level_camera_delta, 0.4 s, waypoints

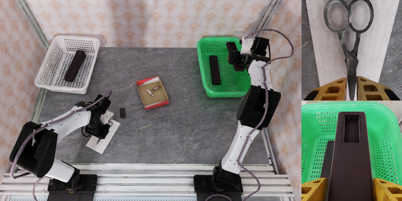R 433 834 720, -6 68 73, 100 5 3, 47. L -227 950 350, 1 100 0, 92 -1 -39, 10. Camera 981, 0 87 49, 100 0 0

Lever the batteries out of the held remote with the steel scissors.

R511496511505503496453 L499500499500500500490
